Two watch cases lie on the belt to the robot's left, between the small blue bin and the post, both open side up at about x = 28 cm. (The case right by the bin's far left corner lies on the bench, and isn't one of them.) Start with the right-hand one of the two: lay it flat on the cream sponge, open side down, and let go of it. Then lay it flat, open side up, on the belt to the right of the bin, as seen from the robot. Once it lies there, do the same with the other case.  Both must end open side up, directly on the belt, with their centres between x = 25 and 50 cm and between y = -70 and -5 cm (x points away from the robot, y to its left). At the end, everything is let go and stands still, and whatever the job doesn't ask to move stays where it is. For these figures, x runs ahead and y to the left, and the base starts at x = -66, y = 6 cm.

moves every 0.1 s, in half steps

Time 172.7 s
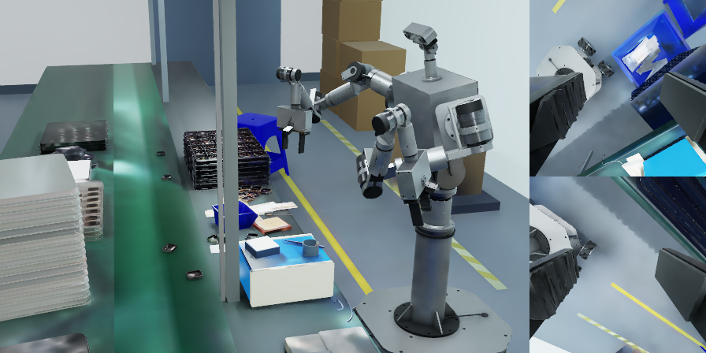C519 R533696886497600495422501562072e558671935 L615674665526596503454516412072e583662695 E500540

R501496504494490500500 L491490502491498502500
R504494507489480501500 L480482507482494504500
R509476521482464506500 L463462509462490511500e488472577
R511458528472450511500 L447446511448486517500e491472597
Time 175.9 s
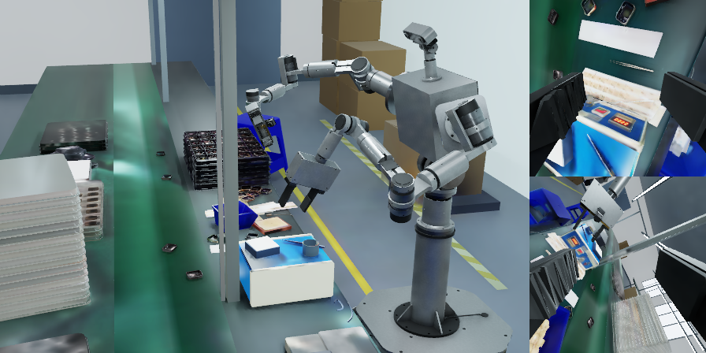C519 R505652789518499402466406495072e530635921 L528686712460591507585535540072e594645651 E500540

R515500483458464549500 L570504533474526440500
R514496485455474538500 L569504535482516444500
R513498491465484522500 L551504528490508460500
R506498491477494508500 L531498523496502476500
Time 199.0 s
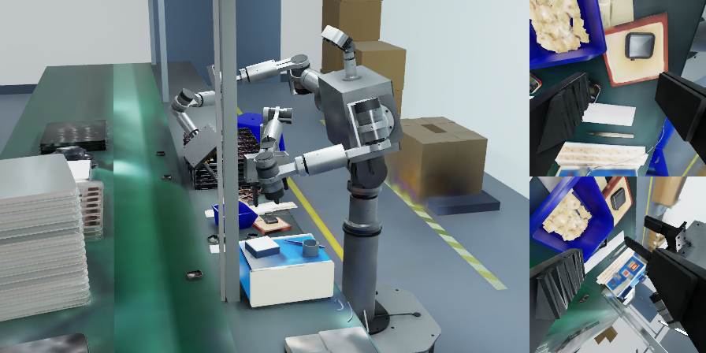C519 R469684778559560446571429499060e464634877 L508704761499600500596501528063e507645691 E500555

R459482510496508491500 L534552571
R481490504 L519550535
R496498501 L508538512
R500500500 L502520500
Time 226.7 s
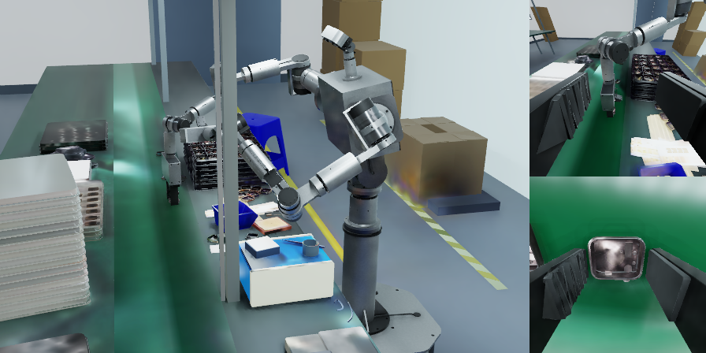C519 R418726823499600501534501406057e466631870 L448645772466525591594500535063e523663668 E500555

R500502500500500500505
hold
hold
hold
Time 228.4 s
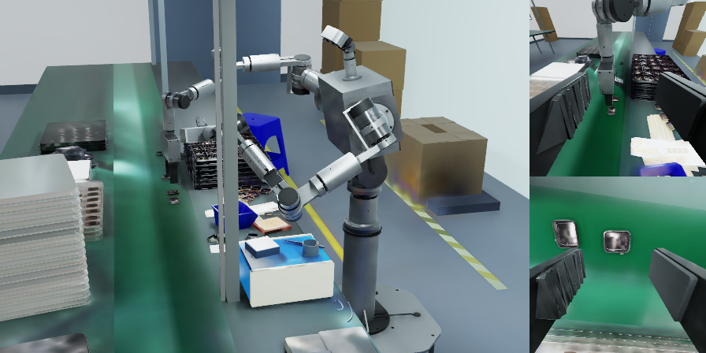C519 R418705823499600501534501406060e464618875 L448645772466525591594500535063e523663668 E500555

hold
hold
hold
hold
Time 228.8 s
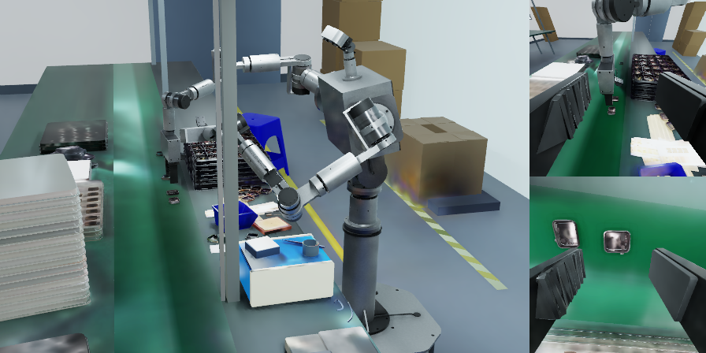C519 R418705823499600501534501406060e464618875 L448645772466525591594500535063e523663668 E500555

hold
hold
hold
hold
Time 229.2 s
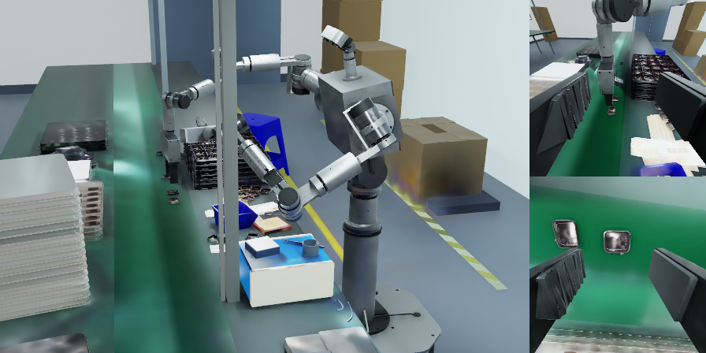C519 R418705823499600501534501406060e464618875 L448645772466525591594500535063e523663668 E500555

done
